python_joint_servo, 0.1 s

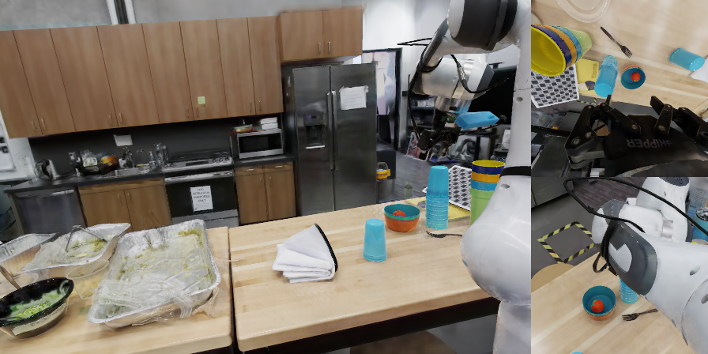R joints -1 5 -36 -113 20 127 -54, 532 -330 270, 29 5 -95, -11 99 1, 88. Camera -206 426 506, 94 -23 -26, -26 -96 -10
arm.servo_j([-0.015, 0.081, -0.622, -1.964, 0.342, 2.217, -0.934])
arm.gripper.move(0.088)

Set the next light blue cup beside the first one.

arm.servo_j([-0.113, 0.304, -0.627, -1.723, 0.445, 2.104, -1.037])
